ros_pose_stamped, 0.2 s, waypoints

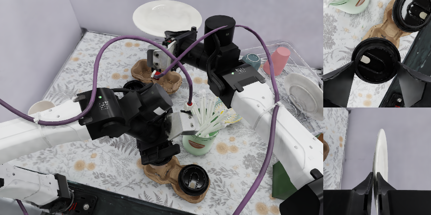R 429 76 349, 43 88 -18, 31 4 95, 5. L 182 36 184, 19 -50 -84, -93 -37 1, 70. Camera -31 -23 750, 51 13 -85, 24 -97 0
right_pose: {position: {x: 0.4293, y: 0.0765, z: 0.3490}, orientation: {x: 0.272, y: 0.718, z: 0.638, w: 0.060}}
right_gripper: {position: 0.0047}
left_pose: {position: {x: 0.1821, y: 0.0365, z: 0.1841}, orientation: {x: 0.797, y: -0.535, z: 0.227, w: 0.162}}
left_gripper: {position: 0.0700}

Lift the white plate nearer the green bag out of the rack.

right_pose: {position: {x: 0.4394, y: 0.0830, z: 0.3513}, orientation: {x: 0.263, y: 0.714, z: 0.642, w: 0.097}}
right_gripper: {position: 0.0000}
left_pose: {position: {x: 0.1766, y: 0.0326, z: 0.1842}, orientation: {x: 0.790, y: -0.542, z: 0.226, w: 0.174}}
left_gripper: {position: 0.0680}
